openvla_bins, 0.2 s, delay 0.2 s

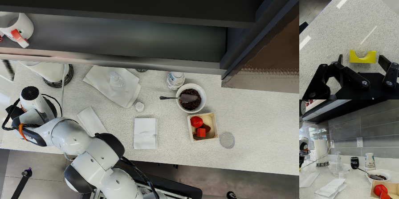R -583 102 1443, -29 38 88, -59 -79 15, 88. Camera 1462, 0 -19 -98

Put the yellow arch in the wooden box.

128 128 128 128 128 128 254
